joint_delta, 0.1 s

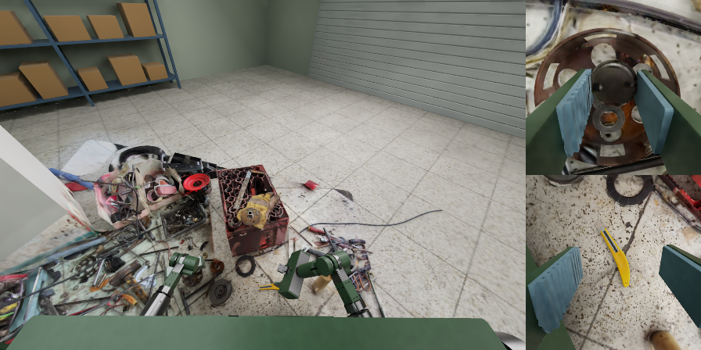R joints 95 -91 -109 -94 19 82 -46, 392 -80 193, 18 38 -91, 91 -42 0, 60. L joints -83 -100 98 -82 18 66 -31, 464 347 28, 18 7 -98, 34 -94 -1, 32. Torso joints 272. Base. Camera 139 -1 1007, 73 0 -68, 0 -100 1

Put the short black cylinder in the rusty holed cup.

R500500500500500500500501 L499506503510499492489468 B500500500
